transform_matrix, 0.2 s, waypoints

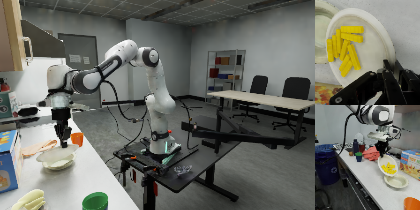R 615 -7 363, 7 11 -99, -3 99 11, 11. Camera 869 803 707, -71 -67 -22, -69 73 0
matrix: -0.997 -0.030 0.069 0.615 -0.022 0.994 0.108 -0.007 -0.071 0.106 -0.992 0.363; gripper: 0.011

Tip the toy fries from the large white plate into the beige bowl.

matrix: -0.996 -0.049 0.074 0.603 -0.037 0.986 0.160 -0.013 -0.080 0.157 -0.984 0.370; gripper: 0.000
